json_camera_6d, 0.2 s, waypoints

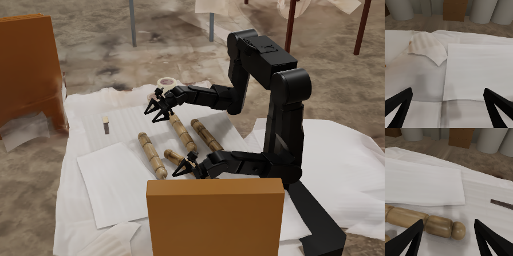R -188 -52 2015, -78 61 -17, -55 -53 65, 69. L -47 204 1661, -88 48 -4, -34 -56 76, 99. Camera 1239, 0 -83 -56
{"right": {"position": [-0.188, -0.052, 2.015], "rotation": [-0.306, -0.596, -0.742, -0.551, -0.525, 0.649], "gripper": 0.069}, "left": {"position": [-0.047, 0.204, 1.661], "rotation": [-0.340, -0.679, -0.651, -0.342, -0.555, 0.758], "gripper": 0.099}}

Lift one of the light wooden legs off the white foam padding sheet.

{"right": {"position": [-0.171, -0.056, 2.029], "rotation": [-0.289, -0.496, -0.819, -0.664, -0.512, 0.545], "gripper": 0.070}, "left": {"position": [-0.047, 0.204, 1.661], "rotation": [-0.340, -0.679, -0.651, -0.342, -0.555, 0.758], "gripper": 0.099}}
